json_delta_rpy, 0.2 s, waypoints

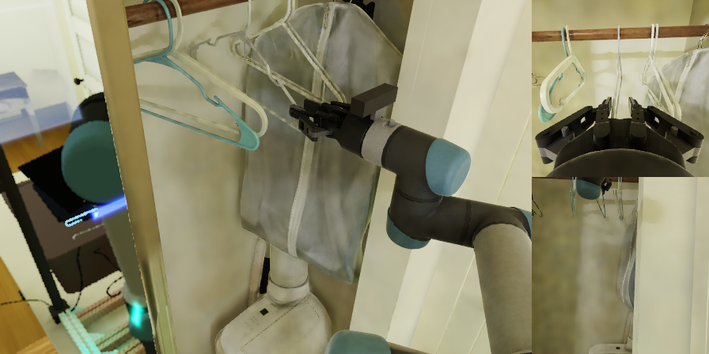R 535 -228 866, 100 5 0, 5 -100 -1, 33. Camera 31 297 1202, 63 -54 -56, -65 -76 0

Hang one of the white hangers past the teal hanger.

{"arm": {"position": {"x": 0.0, "y": 0.1, "z": 0.0}, "grip": 0.00}}
